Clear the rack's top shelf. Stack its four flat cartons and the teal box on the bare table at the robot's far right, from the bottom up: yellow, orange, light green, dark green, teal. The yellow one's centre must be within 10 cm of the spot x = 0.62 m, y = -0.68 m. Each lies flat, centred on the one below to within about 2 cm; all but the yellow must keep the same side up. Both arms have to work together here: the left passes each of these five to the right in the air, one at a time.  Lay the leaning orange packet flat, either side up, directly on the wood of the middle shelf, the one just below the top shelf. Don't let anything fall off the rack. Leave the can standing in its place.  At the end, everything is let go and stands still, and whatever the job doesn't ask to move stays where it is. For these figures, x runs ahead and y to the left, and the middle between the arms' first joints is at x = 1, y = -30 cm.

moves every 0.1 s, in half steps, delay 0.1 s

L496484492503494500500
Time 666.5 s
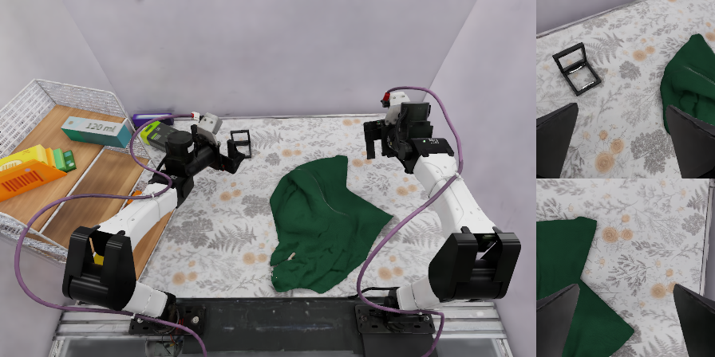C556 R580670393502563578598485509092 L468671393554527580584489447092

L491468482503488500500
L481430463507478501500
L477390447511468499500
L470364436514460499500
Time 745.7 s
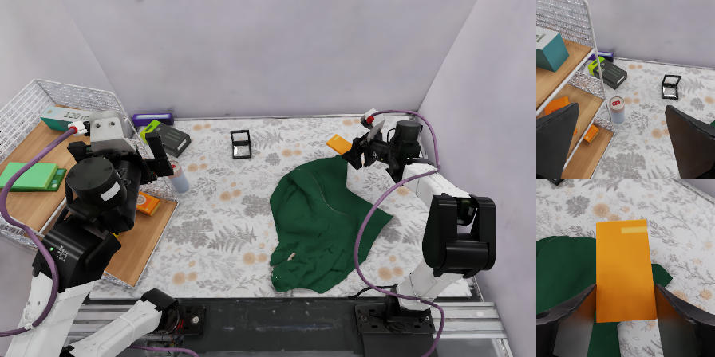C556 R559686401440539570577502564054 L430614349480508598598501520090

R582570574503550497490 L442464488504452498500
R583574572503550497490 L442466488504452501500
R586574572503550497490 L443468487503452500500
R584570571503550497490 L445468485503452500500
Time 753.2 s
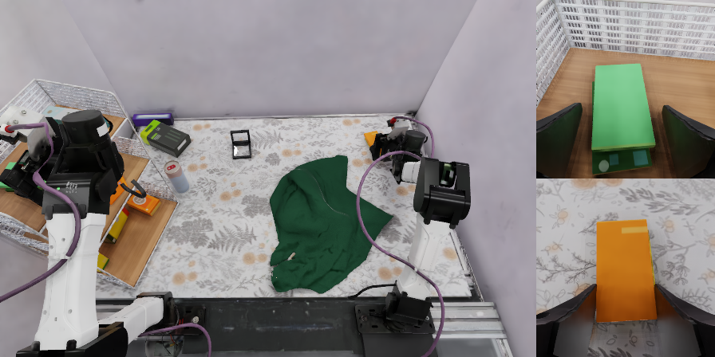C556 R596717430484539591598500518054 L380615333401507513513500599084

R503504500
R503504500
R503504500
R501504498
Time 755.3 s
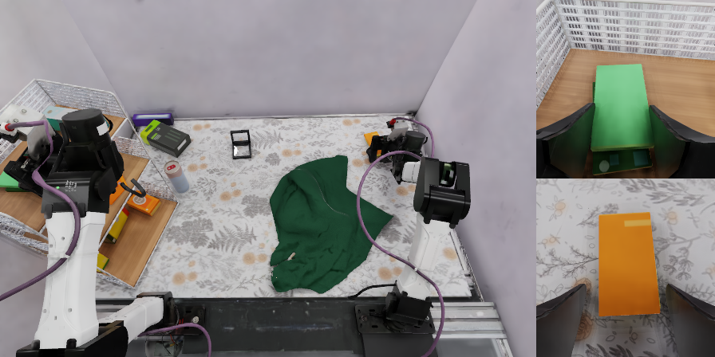C556 R596720429483542589598502518077 L380615333401507513513502599057

R501484508508500499500 L500502497500500500460
R501484508508500499500
R503472503508500499500 L500494497
R504460493507500498500 L501488498
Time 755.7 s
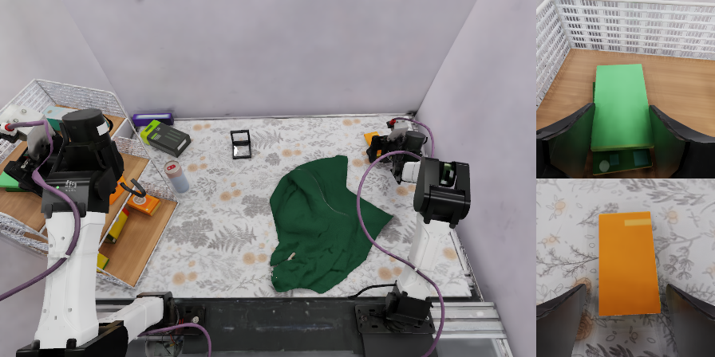C556 R596719430483542589598501518077 L380615333401507513513502599056

R502438476 L504464498500504500490
R502412460504496498500 L506442499500508500490
R481392451506488499515 L518442507500516500490
R463380451510478498515 L531456516494526501490
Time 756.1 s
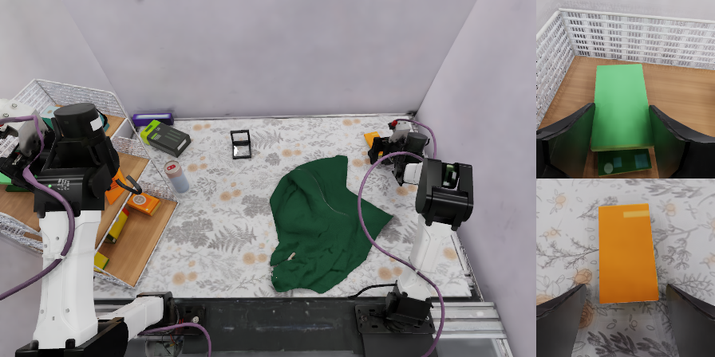C556 R597717426484543589598502517079 L381609332401507513513498599056

R444400448507472498511 L539476522490530499490
R425428443500466500500 L545488527489534501490
R415444439497462500500 L548492527492536501490
R408446436496458502500 L552496528492538501490
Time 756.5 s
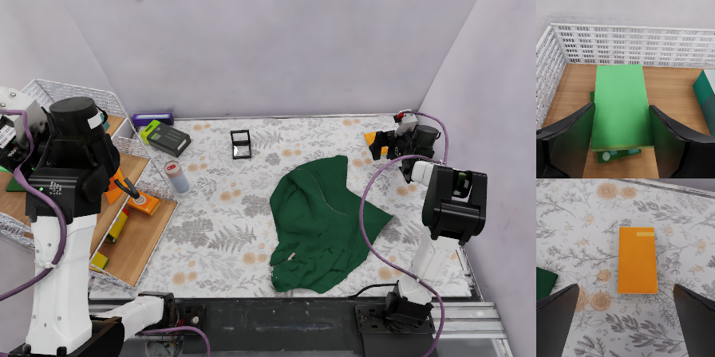C556 R593702421477539589597500525092 L386604334404506526526499597056

R417454446499464502500 L540498523494530501490
R416448445500462500500 L540498523494530501490
R414448441500462500500 L545500527494532501490
R407446433497458500500 L554500532494538501490
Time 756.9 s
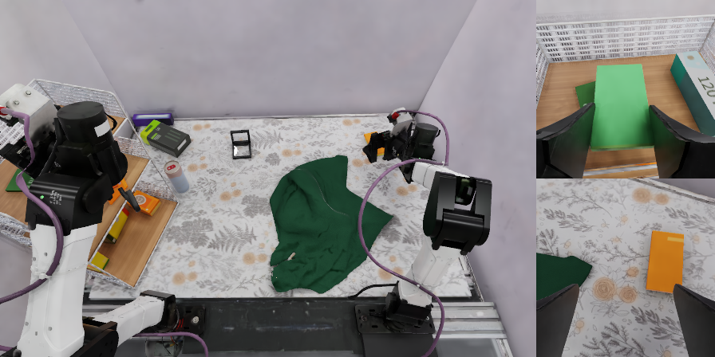C556 R584696416465539585592500538092 L392603337408507539539500592056

R418450442499464502500 L544500526496530502490
R417450441499462502500 L544500526496530502490
R418452436499462502500 L547500528497532500490
R410450430496458502500 L557498535497538500490
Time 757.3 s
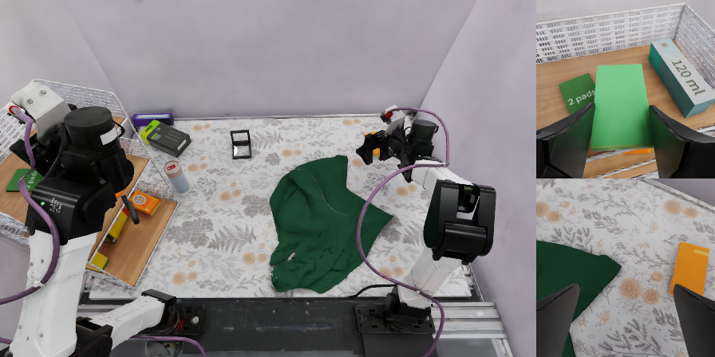C556 R576690411455539580587499549092 L398603339414507550550500587056

R421452439499464502500 L547500531499532502490
R419448438500464503500 L548498530499532502490
R419444438500462503500 L550496531500534500490
R413438433500458503500 L560494534500538500490
